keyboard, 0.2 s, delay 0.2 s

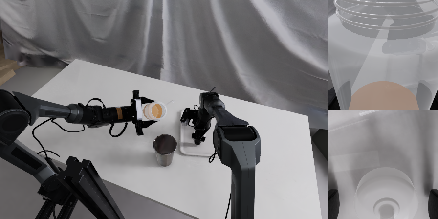R 157 724 500, 0 100 1, 37 -1 93, 81. L -35 561 493, 88 30 38, 9 66 -74, 62. Camera 748, 0 75 67, 100 0 0

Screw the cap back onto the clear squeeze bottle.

R> x70 L> x40
